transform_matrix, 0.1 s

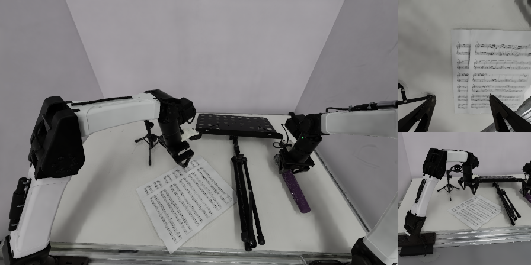R 320 -335 45, 2 6 -100, 1 100 6, 41. L 334 85 100, 6 -10 -99, -79 -62 1, 93. Camera -88 6 591, 75 0 -66, 2 -100 2
right matrix: -1.000 0.011 0.017 0.320 0.012 0.998 0.057 -0.335 -0.016 0.057 -0.998 0.045; gripper: 0.041
left matrix: 0.613 -0.788 0.058 0.334 -0.782 -0.615 -0.096 0.085 0.111 0.014 -0.994 0.100; gripper: 0.093

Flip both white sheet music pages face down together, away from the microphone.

right matrix: -1.000 0.003 -0.008 0.311 0.003 1.000 -0.001 -0.348 0.008 -0.001 -1.000 0.032; gripper: 0.000
left matrix: 0.616 -0.787 -0.020 0.324 -0.787 -0.617 0.010 0.107 -0.020 0.009 -1.000 0.083; gripper: 0.094
